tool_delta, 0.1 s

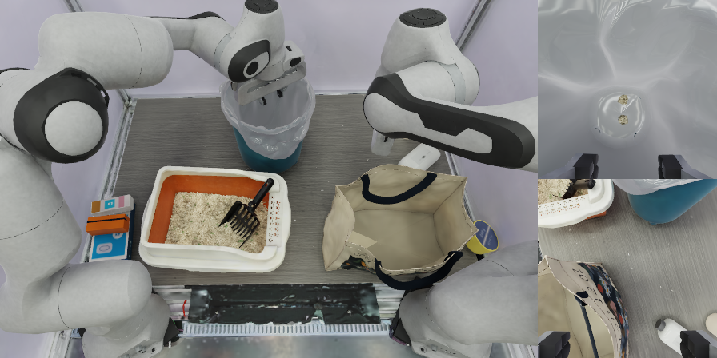R 236 618 481, 1 100 -2, 26 1 97, 77. L -11 690 662, 5 100 6, 88 -7 46, 42. Camera 956, -2 86 50, 100 3 0

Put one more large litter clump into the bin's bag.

R500500500500500500501 L500498498500500501500
